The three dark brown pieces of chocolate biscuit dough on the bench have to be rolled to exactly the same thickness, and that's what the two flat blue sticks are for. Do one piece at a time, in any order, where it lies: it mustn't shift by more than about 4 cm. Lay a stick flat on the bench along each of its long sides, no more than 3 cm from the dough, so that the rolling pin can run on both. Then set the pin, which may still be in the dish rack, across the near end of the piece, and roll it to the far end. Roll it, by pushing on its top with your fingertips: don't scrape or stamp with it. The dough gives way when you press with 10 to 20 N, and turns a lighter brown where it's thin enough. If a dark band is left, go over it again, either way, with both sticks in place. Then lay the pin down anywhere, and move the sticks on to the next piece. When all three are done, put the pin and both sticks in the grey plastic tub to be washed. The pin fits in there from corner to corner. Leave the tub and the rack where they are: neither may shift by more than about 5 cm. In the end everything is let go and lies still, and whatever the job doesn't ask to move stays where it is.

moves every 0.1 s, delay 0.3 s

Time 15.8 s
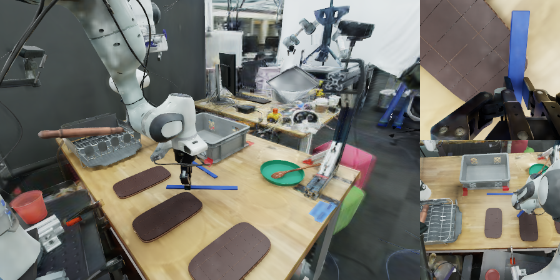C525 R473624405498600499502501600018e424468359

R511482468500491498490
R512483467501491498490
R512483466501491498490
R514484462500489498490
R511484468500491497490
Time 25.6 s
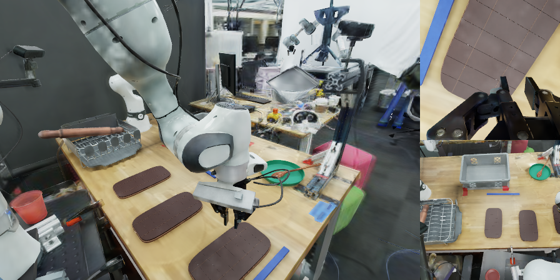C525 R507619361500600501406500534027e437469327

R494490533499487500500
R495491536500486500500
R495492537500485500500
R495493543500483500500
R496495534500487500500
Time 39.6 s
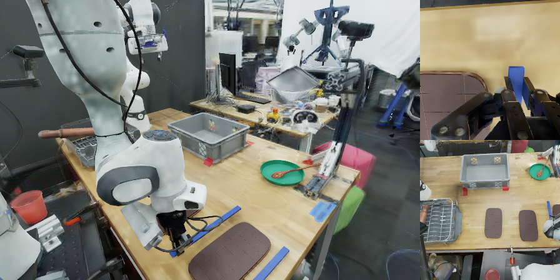C525 R470629346500600500435501576018e431464334

R501503500
R501503500
R501503500
R501503500
R501503500
R501503500
R502505502
R504506505
R504508505
R504509505
R504509504
R504510503
R504511502
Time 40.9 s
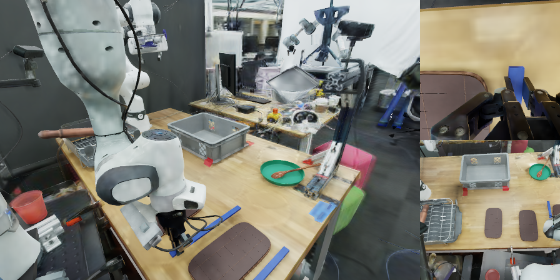C525 R470630346500600500435501576018e431464334

R504513502
R505512502
R505512503
R506511503
R505510503
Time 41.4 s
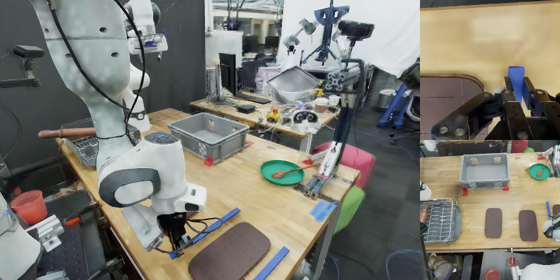C525 R470632346499600499435500576018e433466335

R505508503
R505506503
R505505503
R505504502501501499514
R504504502501501499509
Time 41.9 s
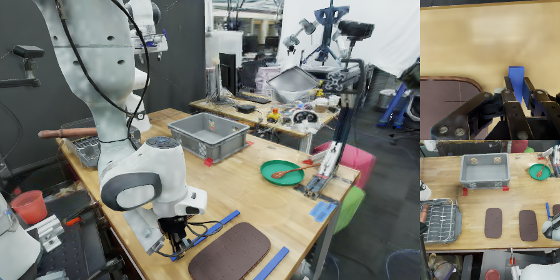C525 R470634347499600499435500576018e434468335

R503503501501501499509
R501502501
hold
hold
hold
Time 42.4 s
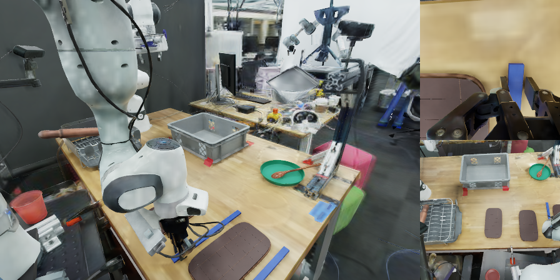C525 R471636347500600500436500577027e435469336

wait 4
R500496499
R500492499
R500492499
R500492500
R500492500
R500492501
R499493501
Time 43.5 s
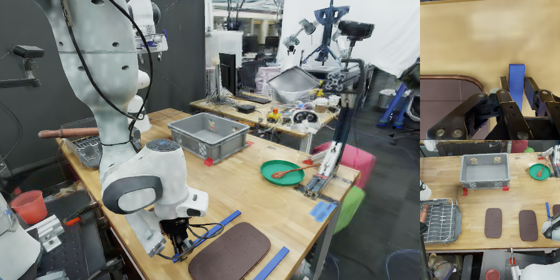C525 R471636347500600500436500577027e436469336

R497494501
R495496500
R494498499
R495499499
R496500499
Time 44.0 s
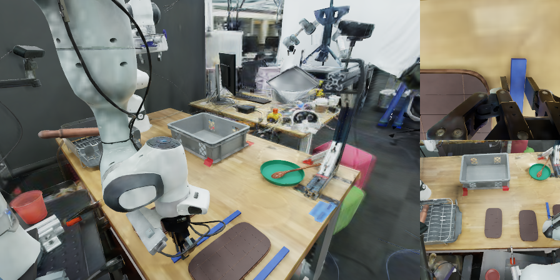C525 R472634347501600500436500577027e435468335

hold
hold
hold
hold
hold
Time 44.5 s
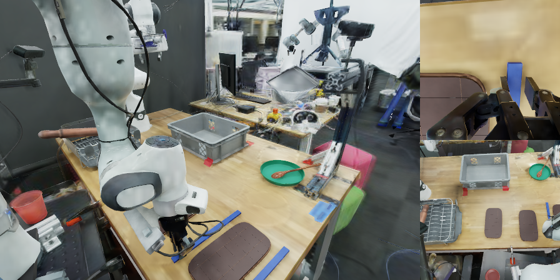C525 R471634347500600500436500577027e433466334

R501486500
R501472500
R490458512500499502500
R479448522500498503500
R469453529500498504500
R465461532500499504500
R464471532500499504500
R474483523500500503500
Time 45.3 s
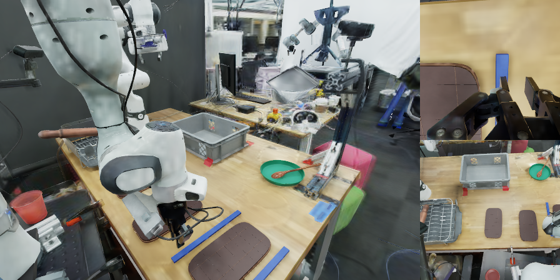C525 R469624352497600500436498576027e426460332

R477486523501500503507
R478486525501501504507
R475484530501500504506
R482485525
R481483526501499502500
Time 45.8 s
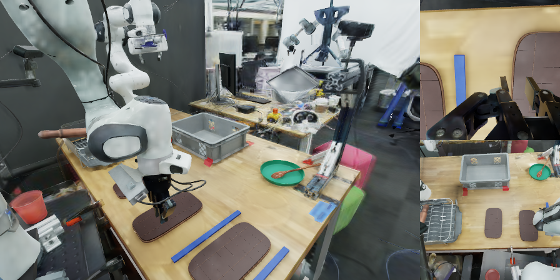C525 R455615363491600500435494576034e412452334

R479482527501499503500
R476480532501499504500
R482483527
R482482529501499502506
R480482532501499502506
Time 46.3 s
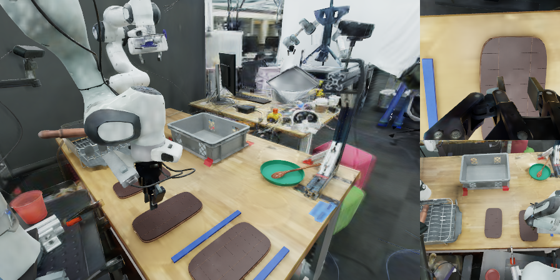C525 R445610373485599501435489575034e404449337

R475480536501499503505
R481483532
R481481534502499502500
R481480536502500502500
R477478541502500503500
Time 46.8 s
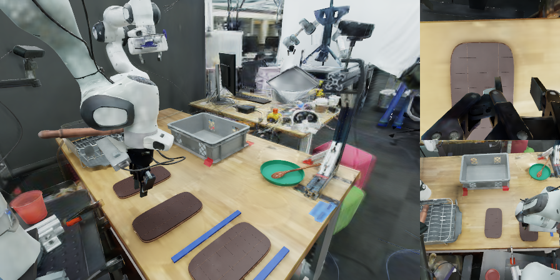C525 R436605382480598500434486574039e396447339

R484481537502500502500
R483480539502500503506
R480479541502501503506
R476478546502502504505
R481481540502502503500
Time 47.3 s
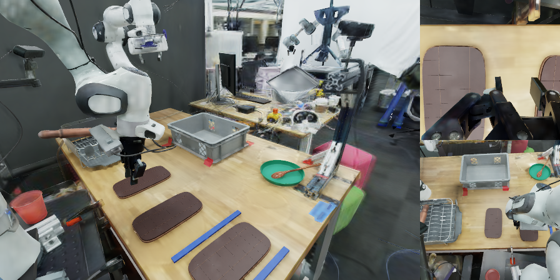C525 R427599391476597500433483573040e388446340

R480480541502502503500
R478480542502502504500
R474479547502502505500
R480482541502502504500
R478481543502502504505
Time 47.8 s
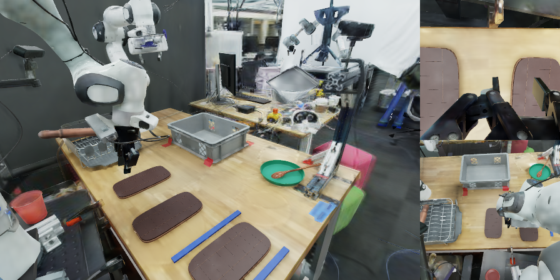C525 R418595401471596500434480572045e384445341

R476482544502502504505
R472480548502502505505
R477483542502502504500
R475484544502502505500
R474485546502502506500
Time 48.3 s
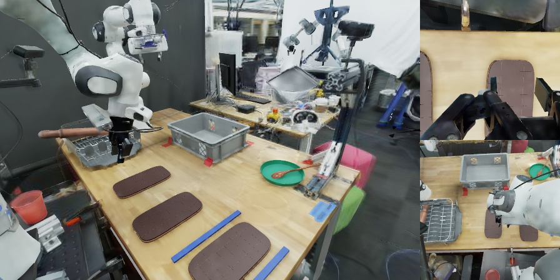C525 R410590410467594500434477572050e382445342

R470484550502502507500
R475488545503502507500
R473489548503502508506
R471490549502502508506
R467490554502502509505
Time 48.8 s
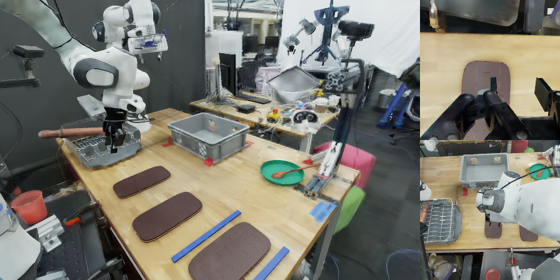C525 R400585421464593500434474571050e381445343

R472491548502502508500
R471492549502502509500
R470492549502502509500
R467491553501502510500
R473493547501502508500
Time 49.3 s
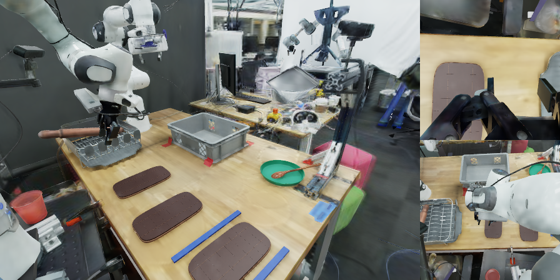C525 R390582432459591501435470570056e384446345

R472494548501502508506
R472495548501502508506
R470495552501502508505
R476497546500502507500
R476498548500501507500
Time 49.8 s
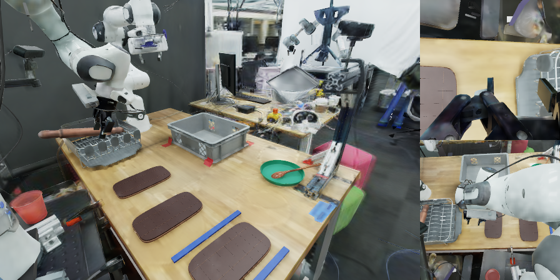C525 R381580442454589502437465569059e389448349

R475499550500501507500
R471500553501501507500
R477501547501502506500
R477503548501502506506
R477504550500502506506
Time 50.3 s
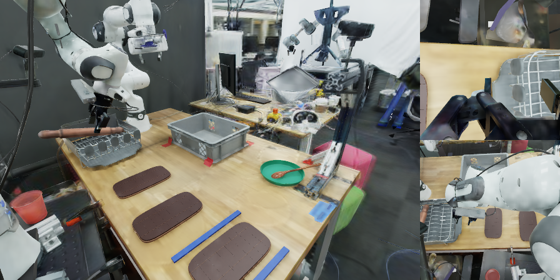C525 R369577454447585501438461568062e395452356

R474505554500502507505
R479506548500503506500
R478508549500503506500
R478509550500503506500
R475509554500503506500
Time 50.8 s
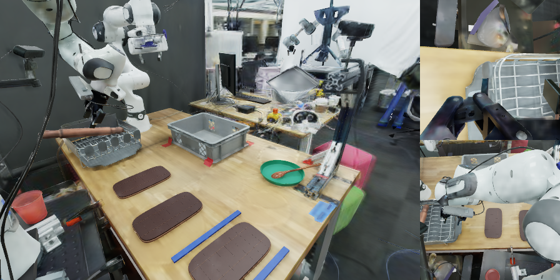C525 R358575465442581501440456567068e400457364

R480509548500503505500
R479511549500503505505
R478512550500503505505
R475512554500503505505
R480512547500503504500
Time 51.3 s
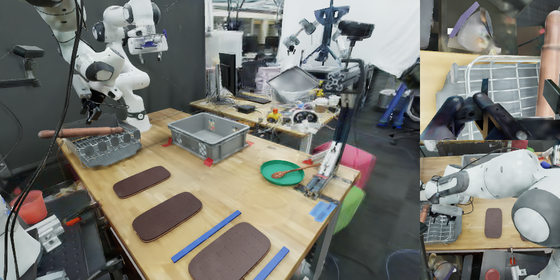C525 R348575475437578501442452566068e402464373

R479513548499503505500
R478514549499503505500
R475514552499503506500
R481515545498502505500
R480521545498502505506
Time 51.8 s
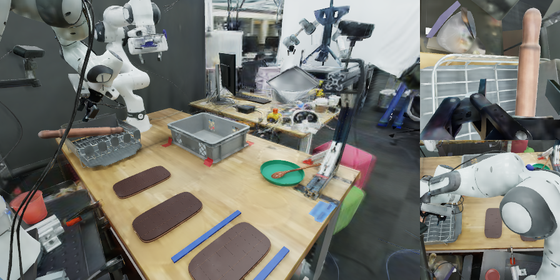C525 R338574487433574502445448565072e402472381

R480525546498502504506
R477529549498502505505
R482528541497503504500
R487537536497503503500
R494544529497503502500
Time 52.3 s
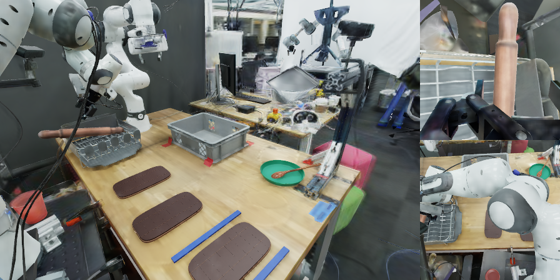C525 R329575497429570502447444564079e400480389

R497546525497503501500
R499545522498503500500
R499542520498502500500
R501538518
R503534516
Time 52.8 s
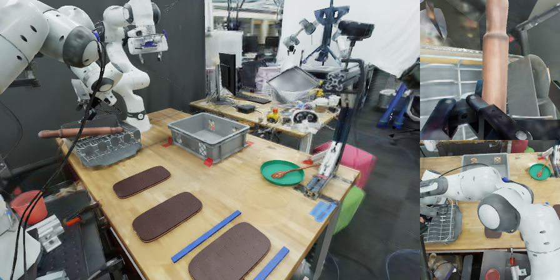C525 R323583505426567501450443565079e397491397

R504532513
R505531512
R505531511
R505532510
R505531510
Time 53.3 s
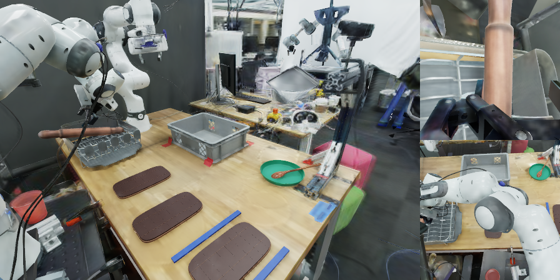C525 R322588507425566501450443565079e396497399

R505528510
R505526510
R505524510
R505523510
R504520509
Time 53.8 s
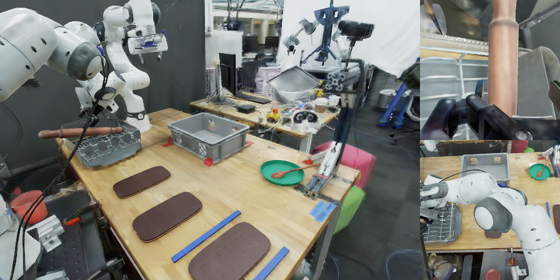C525 R322591507425566501451443566079e396499400

R502514508
R501507507
R501501505
R501497503
R501496500
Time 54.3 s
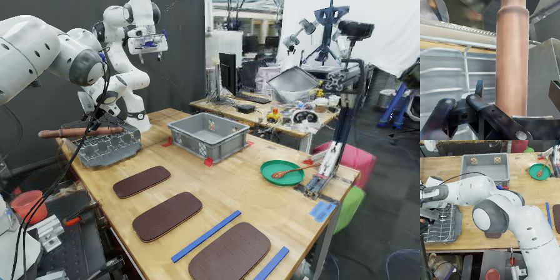C525 R323597509426567501450444566079e395503402

R500497498
R500498497
R500498497
R500498497
R500498497
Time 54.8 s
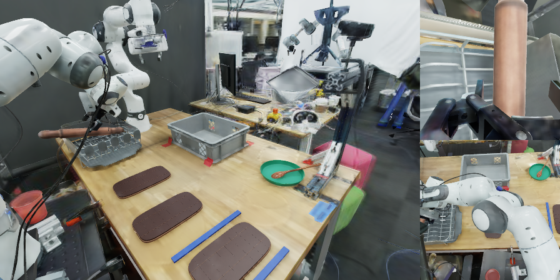C525 R323597510426567502451443566079e395504402

R500498497
R500498497
R500499497
R500500496
R501501497
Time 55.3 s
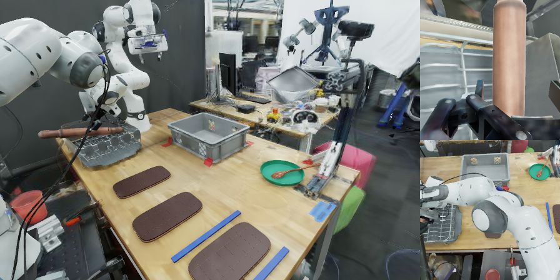C525 R323597510426567502451443566078e395504402

R501501498
R502500499
R502500499
R502500500
hold
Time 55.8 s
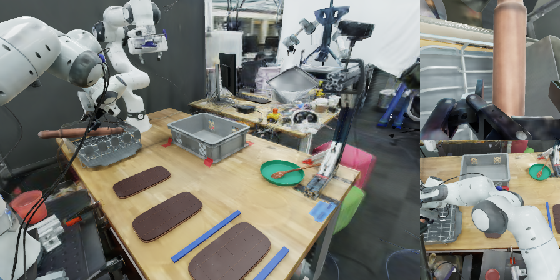C525 R322597509426567502450444566078e395503402

hold
hold
hold
hold
R495511506
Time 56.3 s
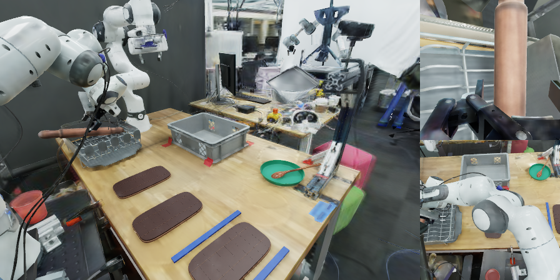C525 R323597509426567502451444566078e395504402

R490522512
R485532518
R481541525
R483538527
R486533525
R492523519
R497513514
R500507510
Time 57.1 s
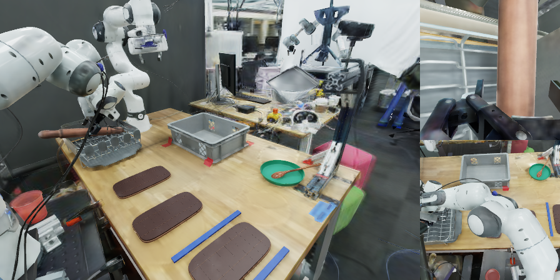C525 R319605512427568502449444566078e390511404

R500504507
R499504505
R499505504
R500504506500499501460
R501502508501500500460
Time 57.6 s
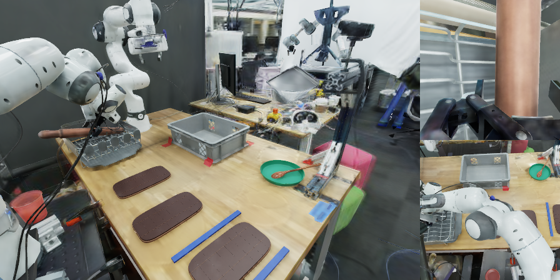C525 R318608515426568502450444566078e387518406

R503499509501501500460
R503496508501501500460
R503497504501500500460
R503497503501500500460
R503497502501500500460
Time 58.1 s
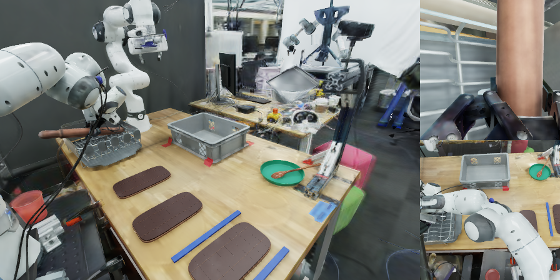C525 R317610515426567501450444566050e386520406

R502497501
R501497500
R499497499
R498497499
R497489498
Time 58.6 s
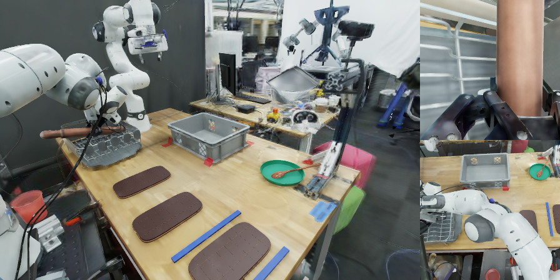C525 R318610516426568501450444566050e386520406

R497481497
R494464494
R492447491
R491431487
R490423483
R492429480
R493440478498501501490
R495461480497501502490
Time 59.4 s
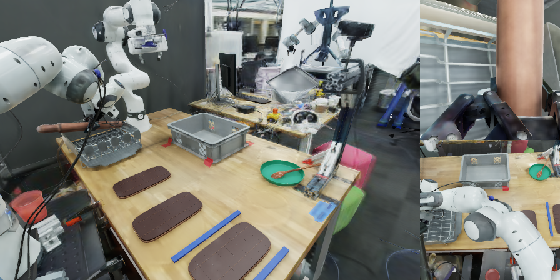C525 R316597517427568502449443564050e386513405

R497478482497501502490
R497489486497502503490
R497493489497502503490
R496492491498502503490
R496490493498502503490
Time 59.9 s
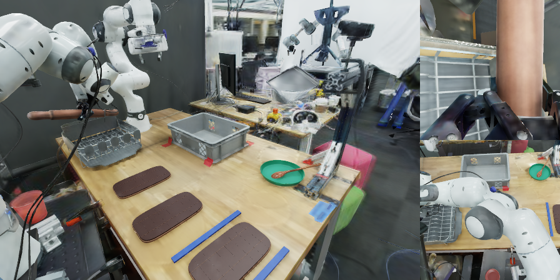C525 R315584514428569501447444564050e388501402

R497490494
R498492495
R499496497
R499499498
hold
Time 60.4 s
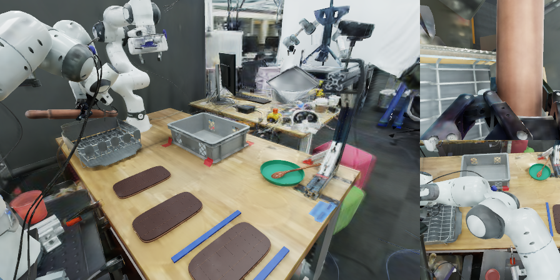C525 R314582512426567501450444566050e389499402

R500502501
R500502502
R500501502
R500501503
R500501502
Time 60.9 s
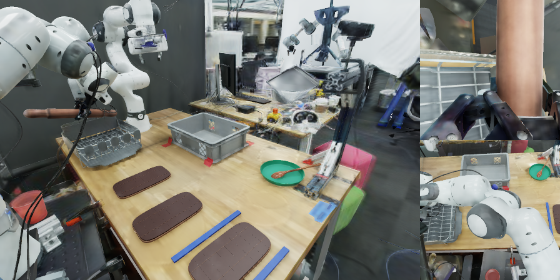C525 R314581511426567501450444566050e390497400

R500501502
R500501502
R500501502
R509500492499503500490
R519500483498505499490
R528500471497507499490
R534498459496507498490
R537496452496507497490
R528495458498504496490
R527496457498504496490
R527496457498504496490
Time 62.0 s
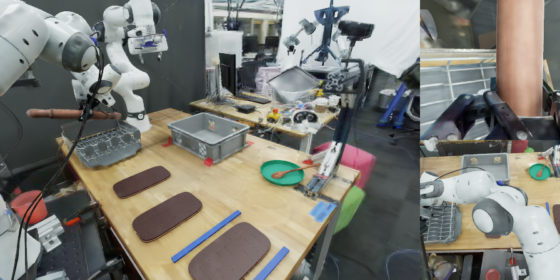C525 R322582507426567506458447573050e395491397

R530497455498505496490
R525497462499504496490
R528496461499504496490
R529496460499505496490
R532495457499505496490
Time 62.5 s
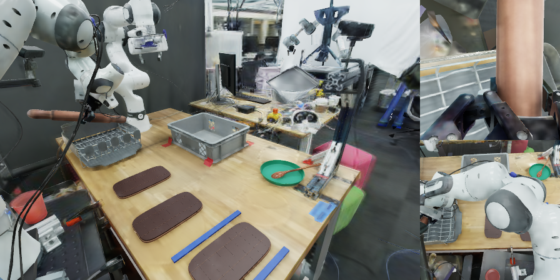C525 R333582495428569509463451579050e401479388

R526495463499504497490
R527495462499504496490
R528494461499505496490
R531495459499505496490
R525494465499503496490
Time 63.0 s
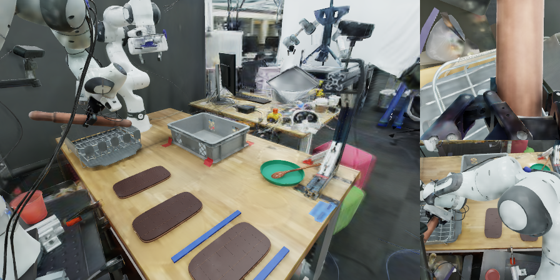C525 R343582484430570512470455584050e403470379

R527494464499504496490
R528493463499505496490
R531493460499505496490
R526494466499503496490
R527493464499504495490
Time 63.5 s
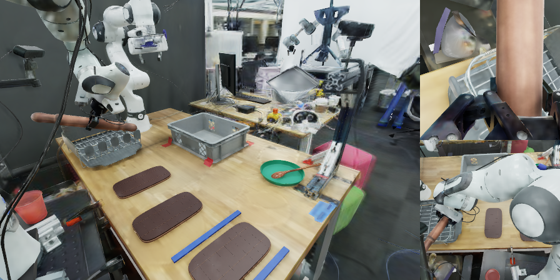C525 R352583474432572515476459588050e404463372

R527492463499504496490
R529492460498505496490
R524492466499503496490
R525491464498503497490
R526491463498503497490
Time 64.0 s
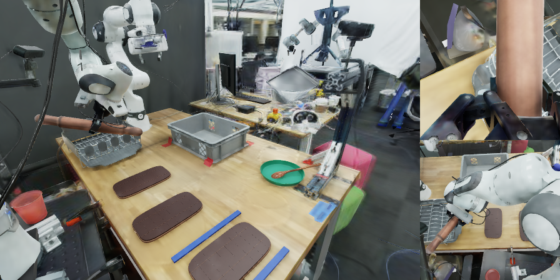C525 R363583462436574519485463592050e401457363

R529491460498504497490
R524491467499503497490
R526491465499503497490
R528491464498504497490
R531492461498505497490
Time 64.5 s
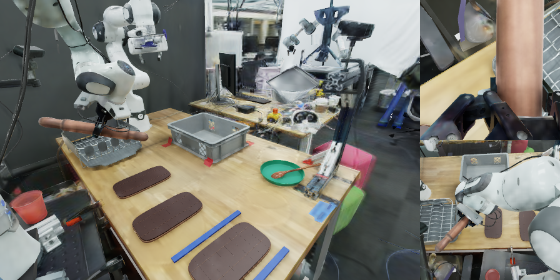C525 R374583451439576521493468594050e396452355

R525491467499503498490
R526492466499503498490
R526492466499504498490
R530493463498505498490
R524492469499503498490
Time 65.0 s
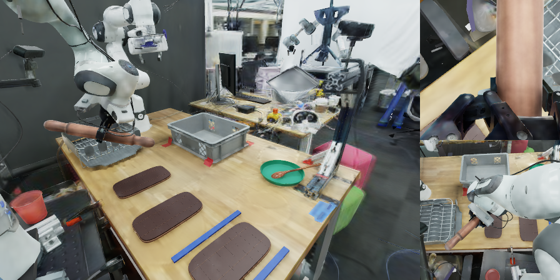C525 R383584441443579523500472596050e391448349

R525492468499503498490
R525493466499503498490
R529494462499504498490
R523494468499503498490
R524494467499503498490
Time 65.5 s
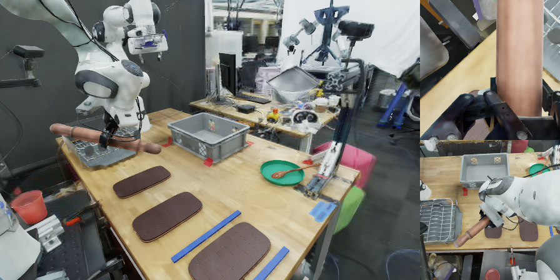C525 R394585430446581525509476597050e387446345

R525495466498503498490
R528496462498503497490
R523495467498501498490
R524496465498501498490
R526497463497502498490
